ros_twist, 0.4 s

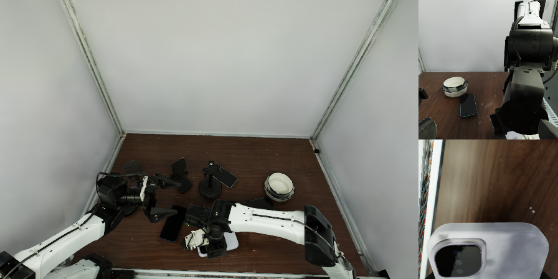R 121 32 74, 0 8 -100, 96 29 3, 75. L 190 154 275, 1 -100 0, -100 -1 -1, 88. Camera -124 49 876, 69 0 -72, 3 -100 2

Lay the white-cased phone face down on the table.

right_twist: {linear: {x: 0.001, y: -0.002, z: 0.000}, angular: {x: 0.00, y: 0.00, z: 0.00}}
right_gripper: {position: 0.057}
left_twist: {linear: {x: -0.001, y: 0.001, z: -0.002}, angular: {x: 0.00, y: 0.00, z: -0.01}}
left_gripper: {position: 0.088}
